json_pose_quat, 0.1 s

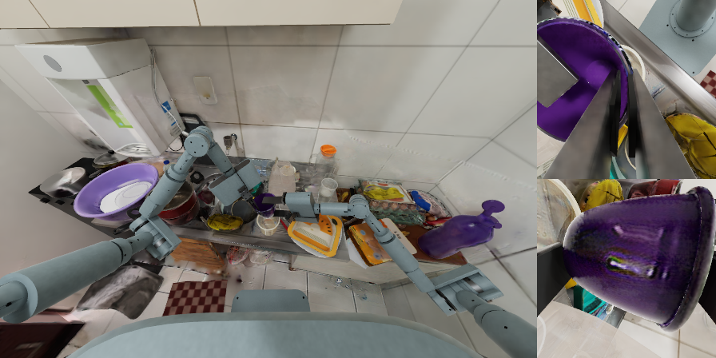R 455 -4 166, 28 88 -37, 3 38 92, 88. L 438 56 190, -16 -39 -90, -56 79 -25, 5. Base. Camera 122 1 680, 69 0 -73, 0 -100 -1
{"right": {"position": [0.455, -0.004, 0.166], "rotation": [0.111, 0.090, 0.824, 0.548], "gripper": 0.088}, "left": {"position": [0.438, 0.056, 0.190], "rotation": [0.135, 0.275, -0.936, 0.171], "gripper": 0.005}, "base": [0.000, 0.000, 0.000]}

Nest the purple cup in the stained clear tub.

{"right": {"position": [0.452, -0.014, 0.172], "rotation": [0.113, 0.089, 0.823, 0.549]}, "left": {"position": [0.438, 0.056, 0.191], "rotation": [0.135, 0.273, -0.937, 0.172], "gripper": 0.001}}
